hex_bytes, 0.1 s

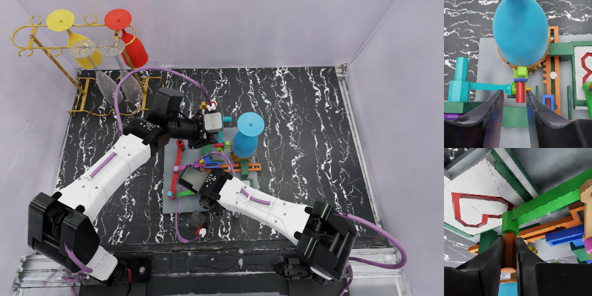R 16 769 167, 4 99 11, -87 -2 49, 15. L -11 657 297, 86 49 13, 9 11 -99, 26. Camera 839, 1 93 37, 100 -1 0

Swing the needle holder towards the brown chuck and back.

81A8067FD800800800FFF800800800800800800B7C
